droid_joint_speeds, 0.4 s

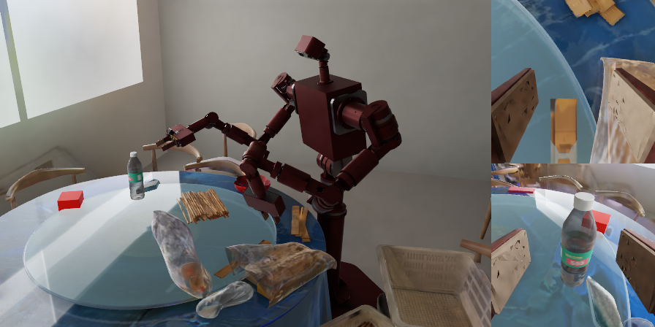R joints 145 -95 -72 -79 17 58 -36, 685 -288 269, 92 21 -33, 25 -97 8, 56. L joints 18 78 -51 -68 -75 122 102, 385 308 135, -42 -27 -86, -53 85 -1, 43. Camera 952 1622 871, -31 -89 -34, -94 33 0

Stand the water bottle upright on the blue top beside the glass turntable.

[0.08, -0.03, -0.06, 0.42, -0.08, -0.62, 0.24, 0.24, 0.00, 0.00, 0.00, 0.00, 0.00, 0.00, 0.00, 0.41]
